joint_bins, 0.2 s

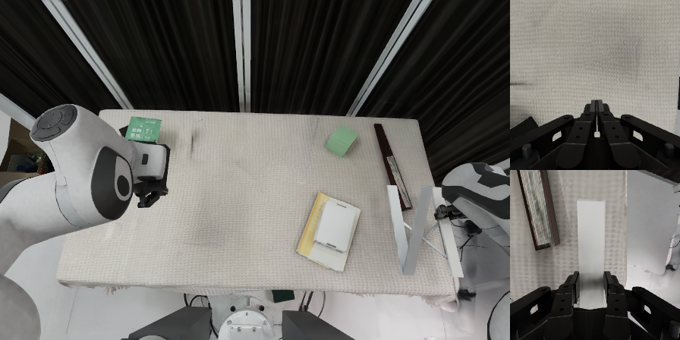R joints -11 17 -25 -132 13 146 -93, 417 -567 88, 0 1 -100, 3 -100 -1, 28. L joints 25 -16 -25 -148 -21 132 58, 424 226 205, 1 -16 -99, -100 -4 0, 1. Camera 234 -2 863, 36 0 -93, 4 -100 2

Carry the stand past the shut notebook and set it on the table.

123 138 135 129 136 138 122 0 128 128 128 128 128 128 128 0
